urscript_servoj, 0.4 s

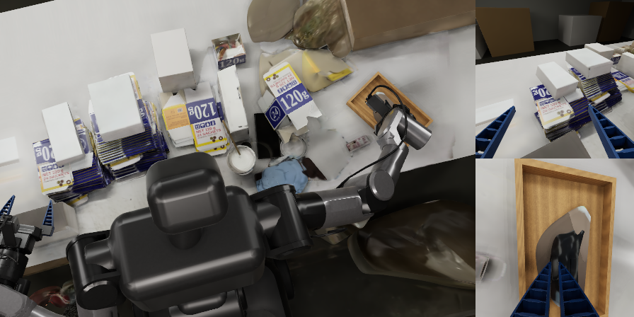R joints -5 -61 -10 -43 104 -50 8, 276 -686 32, 36 -15 -92, 48 -82 32, 9. L joints 27 14 53 -108 -69 -76 -13, 247 408 235, 89 -38 -24, -38 -92 3, 101. Camera -168 -71 1844, 24 -6 -97, -25 -97 0
servoj([-0.0929, -1.0571, -0.1718, -0.7580, 1.8190, -0.8646, 0.1318]) # right
rq_move(232) # right
servoj([0.4766, 0.2513, 0.9281, -1.8829, -1.2121, -1.3343, -0.2231]) # left
rq_move(0) # left

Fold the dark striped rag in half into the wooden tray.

servoj([-0.0777, -1.0644, -0.1812, -0.7762, 1.8094, -0.8708, 0.1367]) # right
rq_move(201) # right
